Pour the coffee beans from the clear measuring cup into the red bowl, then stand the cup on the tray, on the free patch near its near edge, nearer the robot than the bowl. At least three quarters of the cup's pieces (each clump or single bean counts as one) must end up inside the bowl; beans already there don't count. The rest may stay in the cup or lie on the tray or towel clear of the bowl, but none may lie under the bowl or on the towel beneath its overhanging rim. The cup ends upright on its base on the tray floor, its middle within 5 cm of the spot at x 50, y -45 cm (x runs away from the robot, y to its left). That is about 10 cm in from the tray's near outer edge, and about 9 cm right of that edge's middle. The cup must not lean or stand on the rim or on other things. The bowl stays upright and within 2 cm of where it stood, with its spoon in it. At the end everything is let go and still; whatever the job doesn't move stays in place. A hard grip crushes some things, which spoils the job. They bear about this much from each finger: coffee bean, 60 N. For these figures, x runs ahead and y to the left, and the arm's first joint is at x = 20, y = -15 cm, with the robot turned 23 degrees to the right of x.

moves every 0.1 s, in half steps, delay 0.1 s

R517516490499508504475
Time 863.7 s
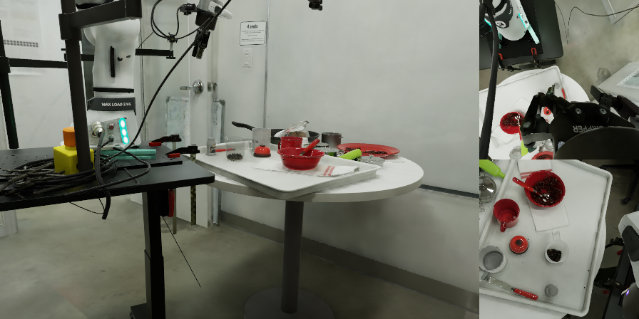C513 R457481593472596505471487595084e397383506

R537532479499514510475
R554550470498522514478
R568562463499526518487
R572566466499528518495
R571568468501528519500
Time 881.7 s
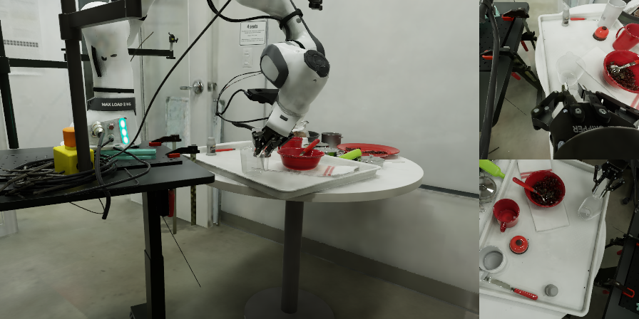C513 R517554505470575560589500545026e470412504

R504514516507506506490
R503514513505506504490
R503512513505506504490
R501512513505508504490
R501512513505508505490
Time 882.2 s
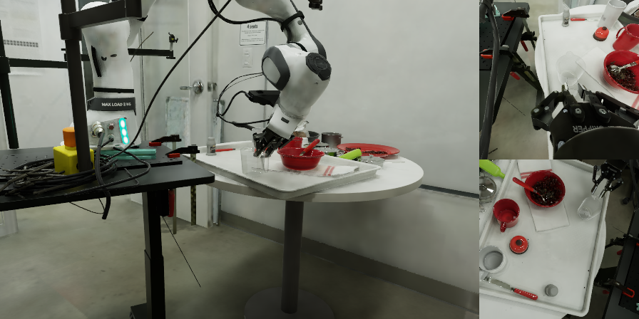C513 R518554505470574560589499546026e471413504

R501512513505508505490
R499510510503506505490
R500508506
R501508504
R501506504
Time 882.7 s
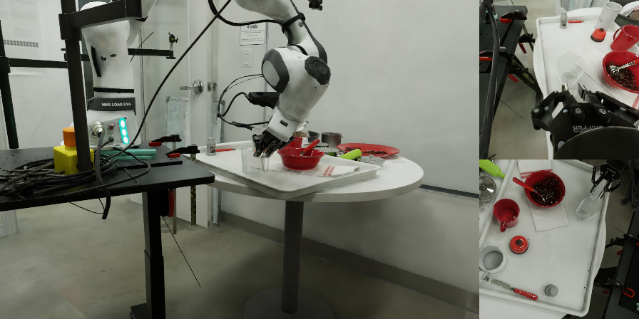C513 R518555506471572563590499543026e472414503

R499506502
R499506502
R500506500
R498506499
R498504499
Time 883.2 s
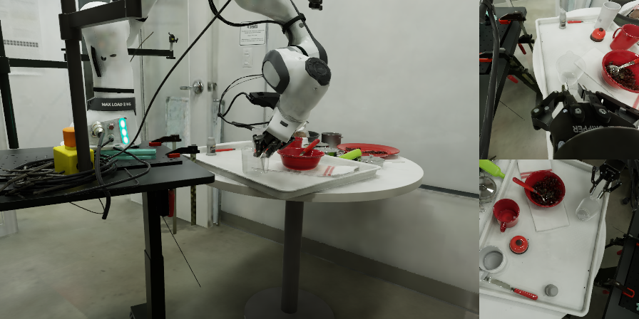C513 R518555506470572563591500543026e472415503

R498504499
R498504499
R498504499
R498504499
R498504499
R498504499
R498504499500500500525
R498504499500500500525
R498504501500500500525
R499500498498500499518
R504494495499500498510
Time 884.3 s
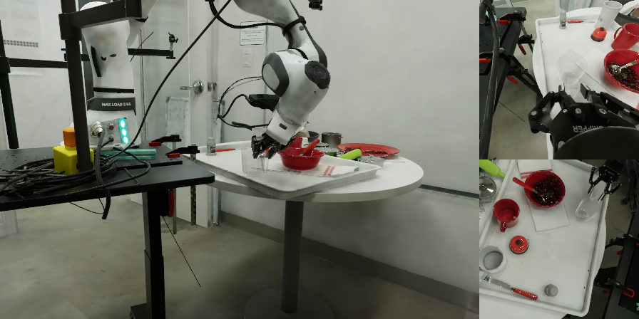C513 R517557507470571563591501542044e473416503

R506488493
R505488495
R501490496
R499490498
R497490497
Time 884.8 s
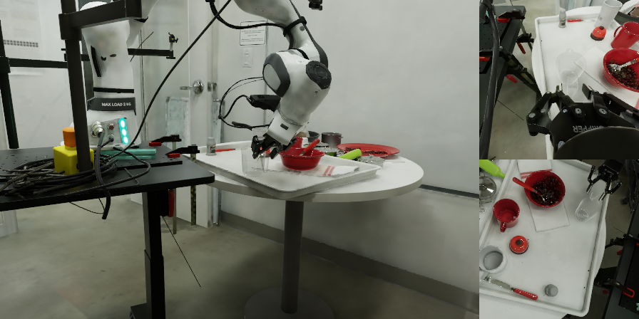C513 R518557507470572563591500542051e473416503

R496492499
R494494500
R492496500
R494484490499498502521
R502472478499498502521
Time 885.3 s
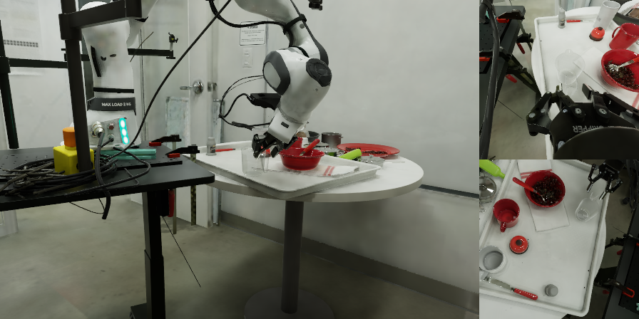C513 R519556506471572563591500542052e472415503

R511442460499498502531
R518414445499498502522
R523384442501498504514
R524366444501498504506
R517400463
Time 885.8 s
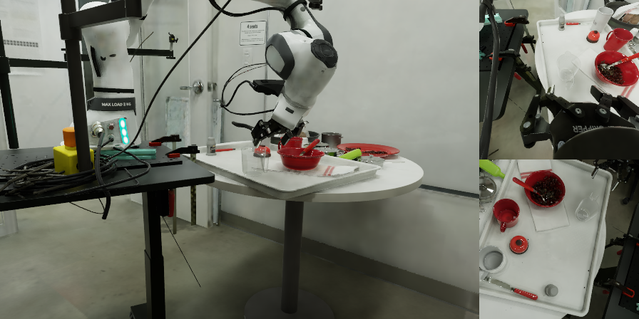C513 R522544498473573563591498542084e469411501

R507440481500498506500
R497478495500498508500
R493500502499496510500
R491506502499496510500
R493506502499496510500
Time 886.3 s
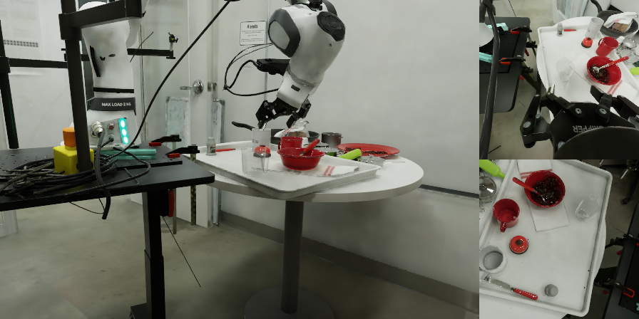C513 R524534495474573563591497541083e464406499

R498506501500496508500
R502506501
R506504500
R507504498
R504502499
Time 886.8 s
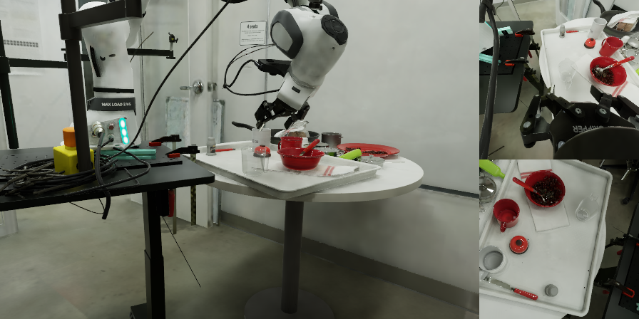C513 R523534495470572563590501543083e465407500

R502500499
hold
hold
hold
hold
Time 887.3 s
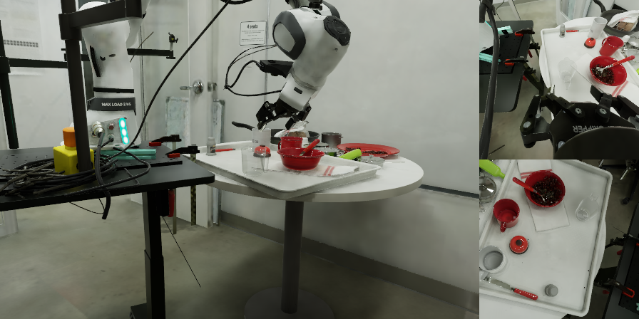C513 R523535495470572563590501543083e466408500

hold
hold
hold
hold
hold
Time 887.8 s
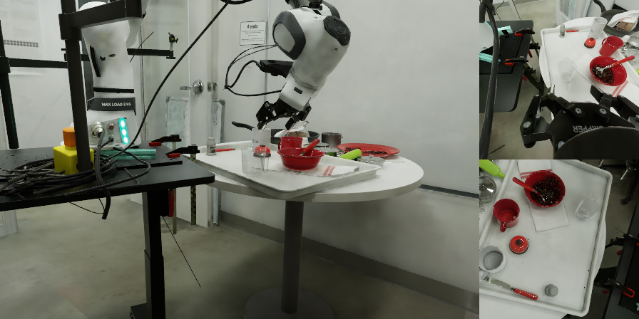C513 R523535495470572563590501543083e466408500

hold
hold
hold
hold
hold
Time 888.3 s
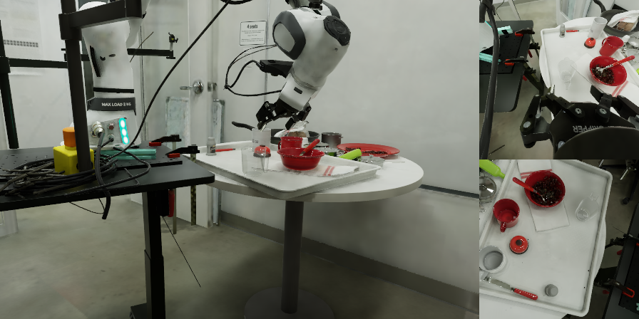C513 R523535495470572563590501543083e466408500

done
